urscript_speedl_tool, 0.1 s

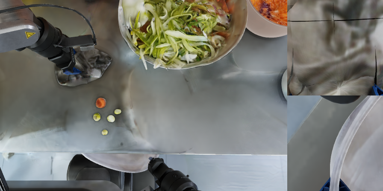R 12 790 -86, -42 84 33, -57 -53 63, 3. L -259 678 263, 19 98 2, 27 -3 -96, 67. Camera 706, -2 98 20, 100 2 0

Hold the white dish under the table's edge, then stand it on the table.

speedl(in_tool([0.049, 0.068, 0.024, 0.01, 0.04, -0.25]), a=5) # right
rq_move(255) # right
speedl(in_tool([0.000, 0.000, 0.000, 0.00, 0.00, 0.00]), a=5) # left
rq_move(97) # left
